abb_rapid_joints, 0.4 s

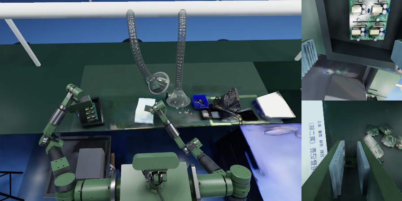R joints 145 -107 -118 -64 -12 96 46, 624 -70 16, 54 -18 -82, -30 -95 1, 14. L joints -142 -57 128 -93 -57 116 -55, 551 459 121, 0 0 -100, 30 -95 0, 86. Camera -141 33 1258, 57 -4 -82, -4 -100 1
T_ROB_R: MoveAbsJ [144.5,-106.5,-118.2,-63.7,-12.4,95.8,46.0], vmax, fine, tool0;
T_ROB_R: g_MoveTo 14.5;
T_ROB_L: MoveAbsJ [-142.3,-57.2,128.2,-93.0,-56.8,116.3,-55.1], vmax, fine, tool0;
T_ROB_L: g_MoveTo 85.9;

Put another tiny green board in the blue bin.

T_ROB_R: MoveAbsJ [145.0,-106.6,-118.0,-63.8,-12.4,96.8,45.6], vmax, fine, tool0;
T_ROB_R: g_MoveTo 10.2;
